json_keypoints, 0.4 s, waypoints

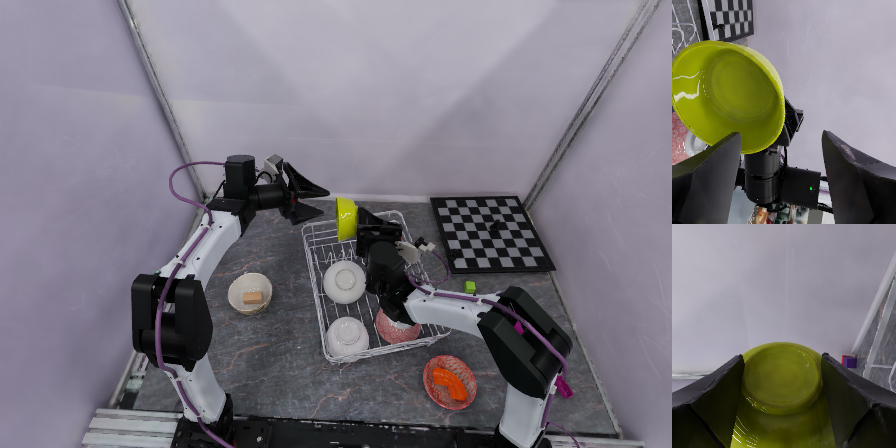R 446 8 247, 100 -2 -2, -2 -1 -100, 58. L 440 112 311, 44 -87 -23, 5 -24 97, 59. Camera -120 47 885, 65 3 -76, 5 -100 0
{"right": {"points": [325.6, 10.2, 249.3, 446.2, 8.1, 286.2, 444.8, 6.9, 208.2]}, "left": {"points": [387.1, 216.2, 339.0, 442.3, 102.9, 349.6, 438.4, 121.6, 272.6]}}

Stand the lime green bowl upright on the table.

{"right": {"points": [326.2, 10.2, 250.7, 446.7, 8.6, 279.6, 445.7, 7.6, 217.7]}, "left": {"points": [390.8, 168.1, 330.4, 446.5, 57.0, 332.6, 442.8, 72.8, 269.9]}}
